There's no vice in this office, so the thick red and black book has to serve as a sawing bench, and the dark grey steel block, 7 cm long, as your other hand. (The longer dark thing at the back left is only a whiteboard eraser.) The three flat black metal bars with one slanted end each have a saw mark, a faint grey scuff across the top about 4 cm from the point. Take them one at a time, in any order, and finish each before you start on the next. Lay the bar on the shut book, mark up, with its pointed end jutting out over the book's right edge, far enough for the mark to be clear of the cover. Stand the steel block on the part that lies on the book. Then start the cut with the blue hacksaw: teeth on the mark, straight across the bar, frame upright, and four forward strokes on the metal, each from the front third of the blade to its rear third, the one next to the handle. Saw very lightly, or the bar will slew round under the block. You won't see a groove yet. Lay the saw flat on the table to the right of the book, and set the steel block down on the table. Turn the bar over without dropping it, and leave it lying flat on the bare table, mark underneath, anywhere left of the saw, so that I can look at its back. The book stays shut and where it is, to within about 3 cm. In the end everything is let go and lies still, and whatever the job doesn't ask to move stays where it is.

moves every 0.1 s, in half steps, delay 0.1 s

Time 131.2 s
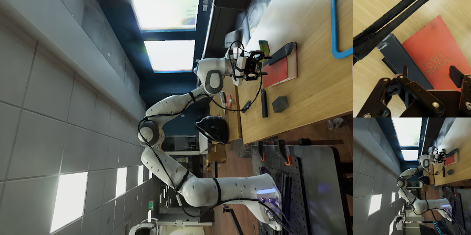C682 R659606099499600500591501542076e696459174

R540480551498560498505
R540480551498558500500
R540480553500558500505
R540480553500558500500
R540480551500560498505
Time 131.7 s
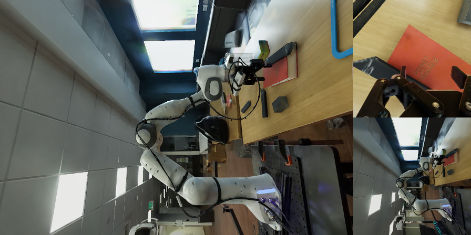C682 R664606105499600501600501507083e702456175

R540480551498560498500
R538480551498560498500
R538482553498558500500
R540482553500558500500
R540482553500560498500
